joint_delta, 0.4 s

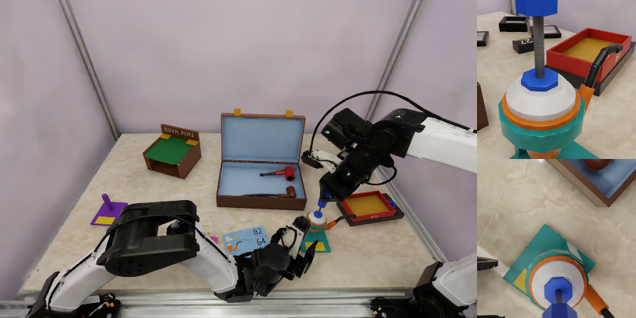R joints 40 80 73 -66 0 0, 222 -206 181, 21 19 -96, 65 -76 -1, 21. L joints -83 139 71 58 -35 -7, 170 -160 71, 68 -73 -12, -73 -68 2, 54. Camera -172 28 638, 76 -1 -65, -1 -100 1

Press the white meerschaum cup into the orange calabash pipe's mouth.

R500503501491500501479 L539567613446533507501
